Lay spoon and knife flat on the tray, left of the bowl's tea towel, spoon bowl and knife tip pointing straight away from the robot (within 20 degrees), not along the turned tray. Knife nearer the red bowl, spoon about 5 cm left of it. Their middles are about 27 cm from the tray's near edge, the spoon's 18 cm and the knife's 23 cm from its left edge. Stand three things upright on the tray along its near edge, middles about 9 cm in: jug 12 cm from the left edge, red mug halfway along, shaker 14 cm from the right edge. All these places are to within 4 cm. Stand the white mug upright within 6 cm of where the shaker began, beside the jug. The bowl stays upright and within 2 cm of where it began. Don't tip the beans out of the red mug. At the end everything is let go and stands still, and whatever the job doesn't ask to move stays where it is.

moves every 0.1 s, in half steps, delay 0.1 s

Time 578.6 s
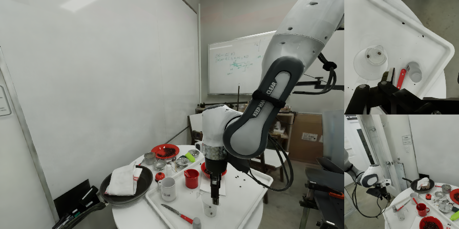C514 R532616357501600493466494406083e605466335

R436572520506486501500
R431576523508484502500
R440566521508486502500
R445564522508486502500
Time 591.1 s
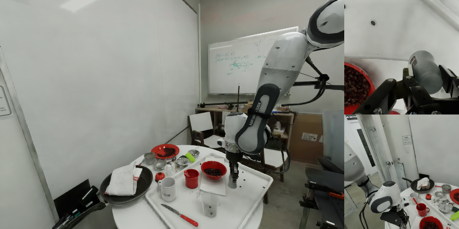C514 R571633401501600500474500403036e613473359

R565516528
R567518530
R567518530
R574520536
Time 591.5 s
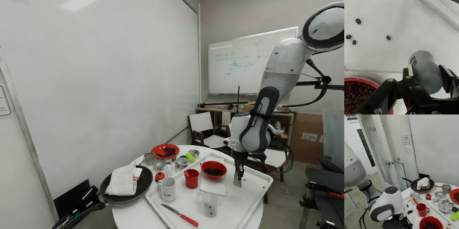C514 R581636408500600500473500404036e617475364

R558514526
R559516528500498500490
R561520531
R565524538
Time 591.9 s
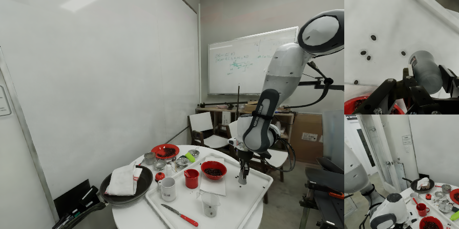C514 R590639413500600500472500404036e621477369

R566534542500498500490
R560538541
R547540536
R531540526
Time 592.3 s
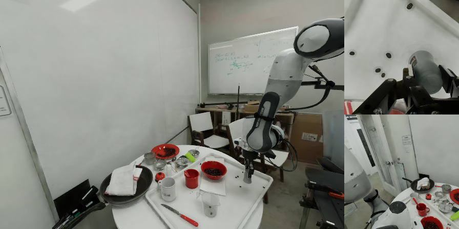C514 R601644420500600500471500404036e624480374

R517538516
R506534510
R503528507
R499524504
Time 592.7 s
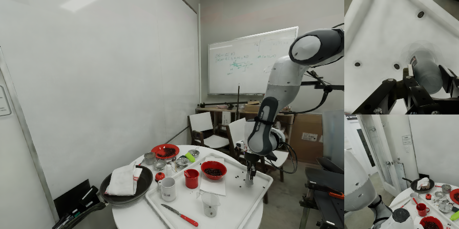C514 R603649422501600500471500404036e625485378

R499520504
R499520504
R499516504
R500512502
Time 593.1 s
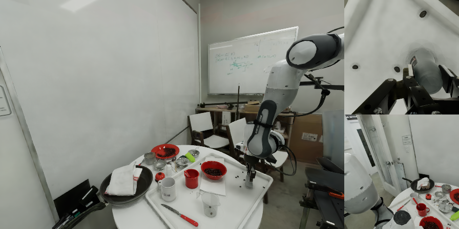C514 R603652422501600500471500404036e624488379

R500508502
R500506502
R500506502
hold
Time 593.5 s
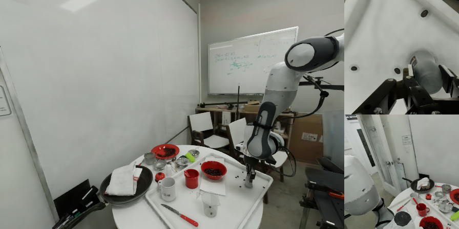C514 R603654422501600500471500404036e624489379

hold
R500502500500498502530
R500502500500498502530
R500502500500498502530
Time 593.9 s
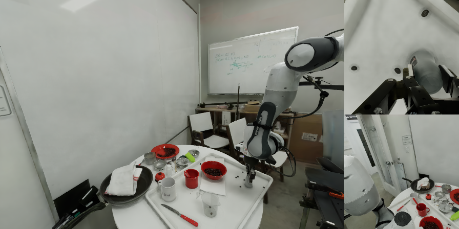C514 R603654422500600500471500404043e624489380

R500502500500498500523
R500500498500498500514
R499498498500500500505
hold
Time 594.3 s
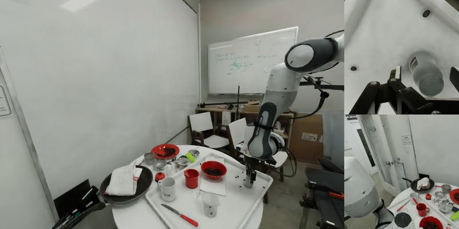C514 R603654422500600500472500404066e625490380

hold
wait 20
R500486498
R500476498
R499442498
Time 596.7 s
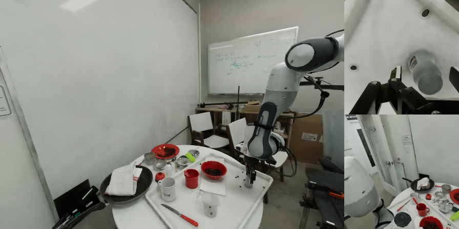C514 R603653422500600500472500404065e626488379

R497414497
R472398481496502499472
R447392465492504498472
R425412451492504500476
